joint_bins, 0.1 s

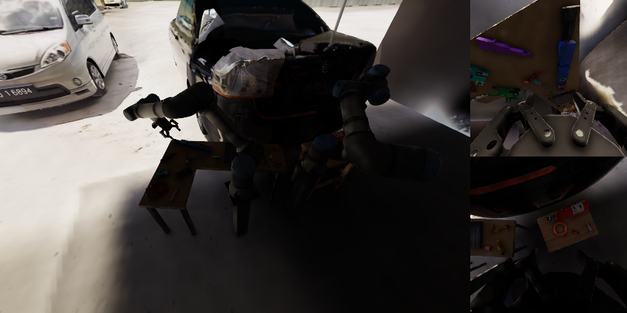R joints -124 -38 -132 -87 93 -15, 105 -466 860, 22 -8 -97, -35 -94 0, 88. L joints -47 -140 -58 -110 80 1, 576 537 655, -32 -53 -78, 72 -67 16, 88. Camera -509 482 1448, 66 -24 -71, -35 -94 0

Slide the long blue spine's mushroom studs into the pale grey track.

128 128 128 128 128 128 255 123 118 136 124 128 120 255
